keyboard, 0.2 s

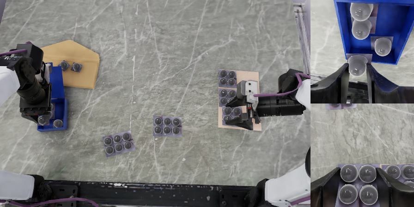R 235 767 235, -86 50 7, 9 2 100, 50. L -332 769 220, -13 99 -2, 99 14 8, 23. Camera 833, 1 94 33, 100 -1 0

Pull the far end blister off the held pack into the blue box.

R> f15 s1 x5 L> d1 f9 w1 x7
